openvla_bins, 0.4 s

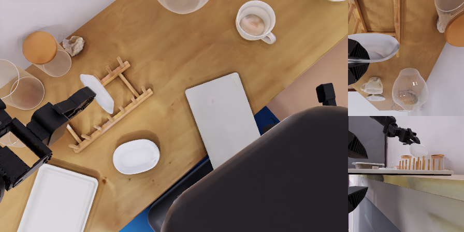R 261 40 886, -100 4 -1, 0 15 99, 44. L -194 -49 729, 51 -57 64, 44 -47 -77, 4. Camera 887, 0 -15 -99

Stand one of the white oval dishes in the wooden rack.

128 128 128 128 128 128 117 127 130 138 131 126 127 0
